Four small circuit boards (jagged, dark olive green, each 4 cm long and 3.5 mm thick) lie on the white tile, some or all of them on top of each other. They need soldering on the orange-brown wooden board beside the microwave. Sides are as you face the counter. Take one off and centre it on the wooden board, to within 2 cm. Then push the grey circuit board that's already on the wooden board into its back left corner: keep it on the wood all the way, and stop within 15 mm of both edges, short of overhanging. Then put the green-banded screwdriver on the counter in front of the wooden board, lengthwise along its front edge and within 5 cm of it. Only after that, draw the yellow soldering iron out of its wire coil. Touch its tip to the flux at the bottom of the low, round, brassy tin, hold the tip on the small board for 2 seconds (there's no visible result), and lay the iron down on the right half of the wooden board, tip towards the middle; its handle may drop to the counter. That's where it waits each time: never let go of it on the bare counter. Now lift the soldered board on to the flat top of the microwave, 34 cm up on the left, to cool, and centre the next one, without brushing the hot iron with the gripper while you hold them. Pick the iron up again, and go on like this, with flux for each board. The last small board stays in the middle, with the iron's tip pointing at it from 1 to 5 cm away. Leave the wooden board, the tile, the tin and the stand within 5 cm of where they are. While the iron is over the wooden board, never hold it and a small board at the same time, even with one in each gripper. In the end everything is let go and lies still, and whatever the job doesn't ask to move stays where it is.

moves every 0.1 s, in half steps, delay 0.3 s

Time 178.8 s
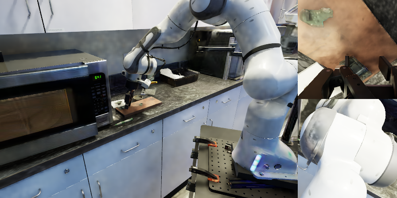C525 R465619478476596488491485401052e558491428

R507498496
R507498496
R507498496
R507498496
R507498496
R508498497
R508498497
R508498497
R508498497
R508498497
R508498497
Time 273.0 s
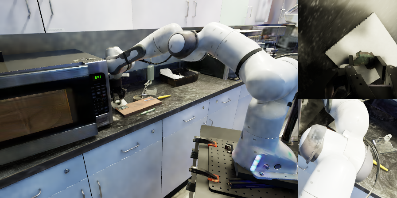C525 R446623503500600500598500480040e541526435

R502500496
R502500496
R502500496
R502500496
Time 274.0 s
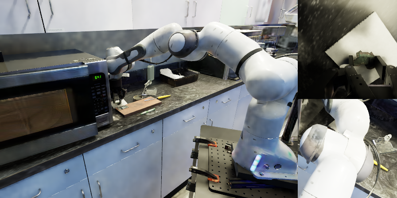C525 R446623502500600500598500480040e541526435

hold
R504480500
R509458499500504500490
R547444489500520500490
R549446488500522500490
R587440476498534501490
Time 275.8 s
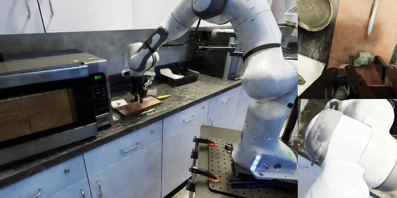C525 R482617491502600500579498438040e561490429

R481506512500506504490
R478508514500504504490
R478506514500504504490
R476504515502504506490
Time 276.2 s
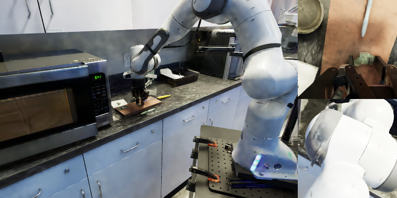C525 R484620490502600500578498437040e561490429

R476502515502504506490
R476500515500504504490
R476500515500504504490
R476498515500504504490
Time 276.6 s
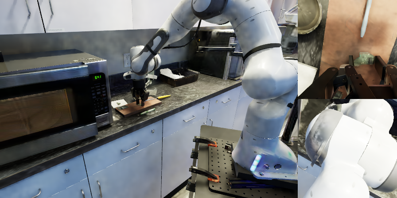C525 R484621490502600500578498437040e561490429

R478498514500504504490
R480500513
R485502510
R489504505
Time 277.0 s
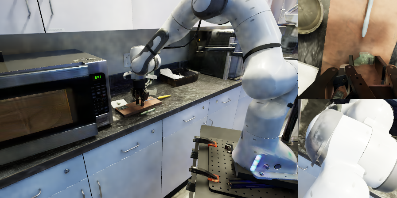C525 R484621490501600500577499436040e561490429

R494502502
hold
hold
R504498500
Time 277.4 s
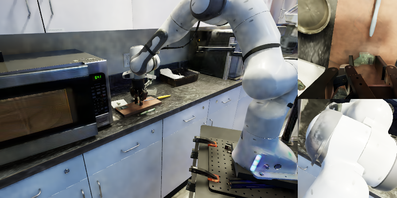C525 R481621492500600500576500435040e560491430

R505498497
R505498497
R505498497
R505498497
R505498497
R505498497
R505498497499500498514
R505496497499500498512
R503496498499500498512
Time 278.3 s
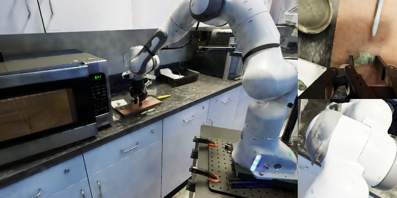C525 R481621492499600500576500435040e560492430

R502496499500500500505
R502496499
R502496499
R502496499
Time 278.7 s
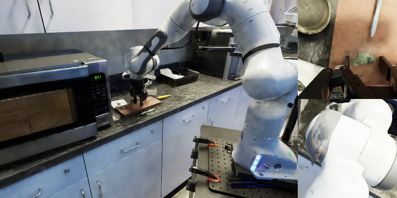C525 R481621492500600500576500435052e560492430

R502496499
R502496499
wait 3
R502502496
hold
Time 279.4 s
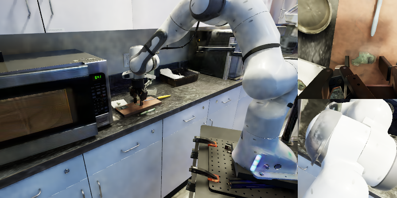C525 R481621492500600500576500435052e560491430

hold
hold
hold
hold
hold
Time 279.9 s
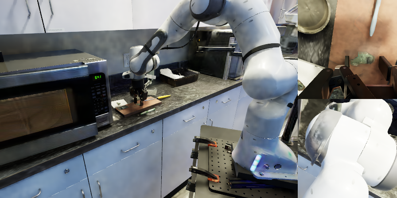C525 R481621492500600500576500436052e560491430

R499478503
R503458505
R536444531491506508500
R571440557482508516500
R611458586474510526500
R637478608468510532500
R639498608466510533500
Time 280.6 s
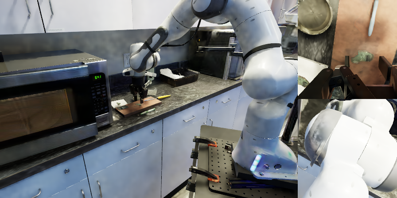C525 R482616494498600499575501433052e563489430

R627510604468510535500
R593516590471508533500
R564522583474504530500
R537530569479502527500
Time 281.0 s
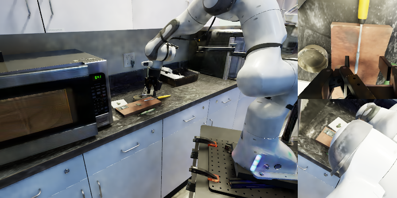C525 R504611509484598485568500427052e576487435

R521538563483500522500
R504544547487498517500
R495548536492496514500
R487546527496496512500
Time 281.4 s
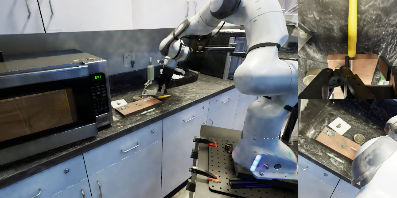C525 R520612519471592475563499422052e586491442

R483542522498496508500
R484536520500496507500
R485532521500496507500
R486528523502496506500
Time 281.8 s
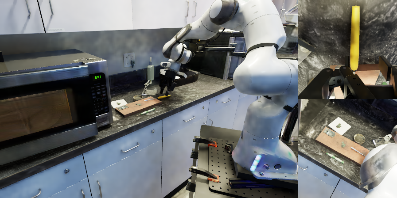C525 R522618521468590472562498422052e588497447

R487526525502496506500
R487522525503496508500
R489520524504496507500
R489516524504496507500
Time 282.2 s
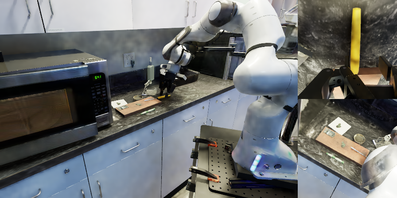C525 R521621521467590470562497422052e588499448

R489516524503496505500
R489516524503496505500
R489516524503496505500
R490516521503496505500
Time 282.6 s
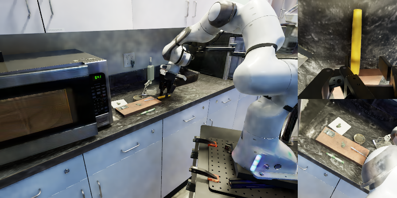C525 R521621521467590470563497422052e588500449

R492512514
R495508510
R499502506
hold
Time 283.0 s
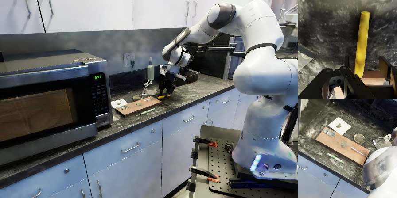C525 R520623523466589471564499423052e587501450

R503496498
R502496496
R504496495
R504496495
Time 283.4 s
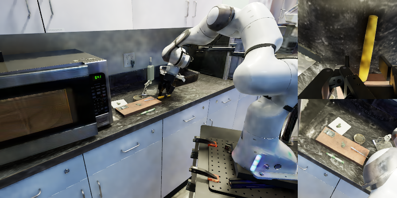C525 R519624524465589471564500423052e587503451

R504498495
R504498495
R504498495
R504498495
R504498495499500498460
R504498495499500498460
R504498495499500498460
R504498495499500498462
R504498495499500498472
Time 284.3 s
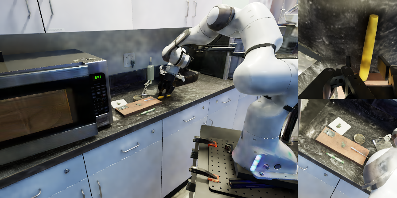C525 R519623525465589471564500423043e587503451

R504498495499500498481
R505498497499500498485
R503498498499500498485
R502498499500502500485
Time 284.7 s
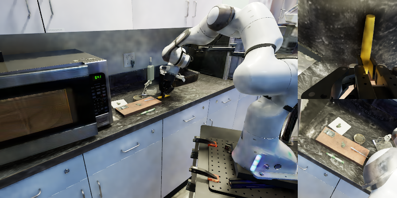C525 R519623524465589471564500423016e587503451

hold
hold
hold
hold
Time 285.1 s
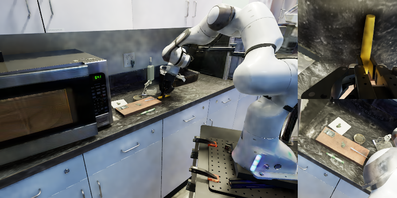C525 R520623524465589471564500424016e588503451

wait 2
R498480501501504497490
R498458501501506494490
R501432502507518481490
R502414499511530469490
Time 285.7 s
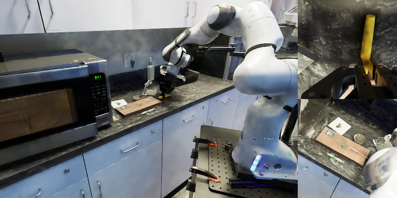C525 R520623524465589471564500423016e588502450

R501408494516540454490
R499410491521546447490
R491416486523548443490
R484422486523550443490
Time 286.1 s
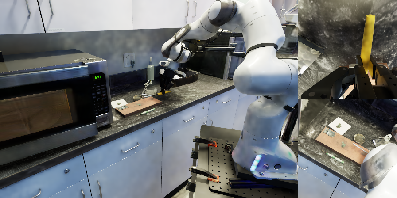C525 R520615525469592476555496417016e586497446

R477434486522550446490
R473444487521550447490
R472458489517544452490
R471468499515538457490
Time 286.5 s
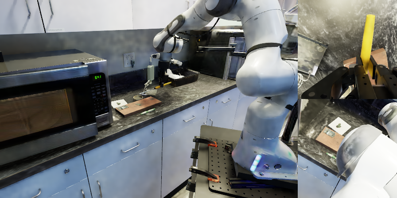C525 R517601523491599490532493406016e578487436

R472484508511532465490
R474498514510526470490
R478522521507518477490
R483540525505512482490
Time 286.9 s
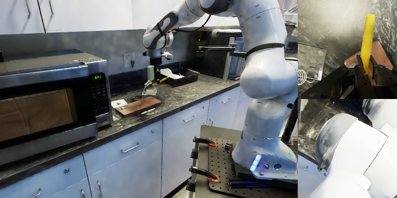C525 R512594518512599498510496401016e570485429

R488546526504506488490
R492546524502502489490
R492538524502500492490
R489530524503500493490
